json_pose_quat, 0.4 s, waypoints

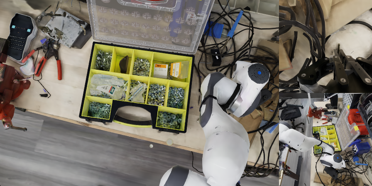R 692 -218 13, 1 -1 -100, -72 69 -1, 10. Camera 359 89 1247, 20 5 -98, 23 -97 0
{"arm": {"position": [0.692, -0.218, 0.013], "rotation": [0.002, -0.392, 0.920, -0.005], "gripper": 0.010}}

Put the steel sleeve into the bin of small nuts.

{"arm": {"position": [0.690, -0.216, 0.048], "rotation": [-0.001, -0.391, 0.920, -0.001], "gripper": 0.000}}
